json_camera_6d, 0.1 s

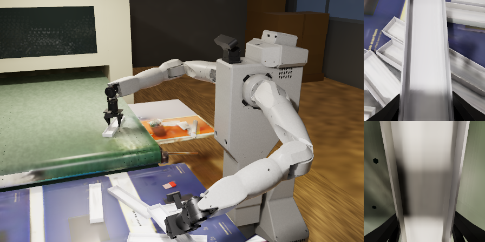R -399 23 2281, 1 94 35, -99 -3 11, 55. L -23 371 1319, -33 50 80, 87 -18 47, 55. Base. Camera 936, 0 -94 -34
{"right": {"position": [-0.399, 0.023, 2.281], "rotation": [-0.116, 0.345, -0.931, -0.993, -0.030, 0.113], "gripper": 0.055}, "left": {"position": [-0.023, 0.371, 1.319], "rotation": [-0.373, -0.848, 0.376, 0.868, -0.175, 0.465], "gripper": 0.055}, "base": [0.000, 0.000, 0.000]}

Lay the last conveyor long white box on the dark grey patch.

{"right": {"position": [-0.399, 0.012, 2.275], "rotation": [-0.115, 0.349, -0.930, -0.993, -0.025, 0.114], "gripper": 0.050}, "left": {"position": [-0.023, 0.371, 1.319], "rotation": [-0.372, -0.849, 0.375, 0.868, -0.174, 0.466], "gripper": 0.050}, "base": [0.000, 0.000, 0.000]}
